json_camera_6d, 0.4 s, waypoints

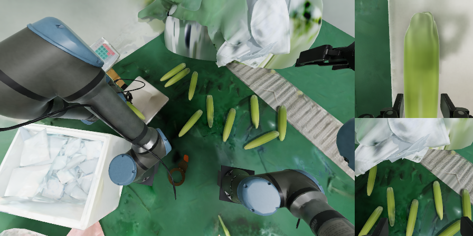R 373 -145 363, 12 -19 97, 99 13 -10, 88. L -349 -90 954, 8 30 95, 64 -75 18, 49. Camera 1003, -8 -30 -95
{"right": {"position": [0.373, -0.145, 0.363], "rotation": [0.104, -0.973, -0.208, 0.987, 0.127, -0.100], "gripper": 0.088}, "left": {"position": [-0.349, -0.090, 0.954], "rotation": [-0.765, -0.592, 0.253, 0.639, -0.747, 0.183], "gripper": 0.049}}

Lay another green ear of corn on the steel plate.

{"right": {"position": [0.373, -0.145, 0.363], "rotation": [0.104, -0.973, -0.208, 0.987, 0.127, -0.100], "gripper": 0.088}, "left": {"position": [-0.352, -0.100, 0.925], "rotation": [-0.765, -0.594, 0.248, 0.640, -0.745, 0.189], "gripper": 0.072}}
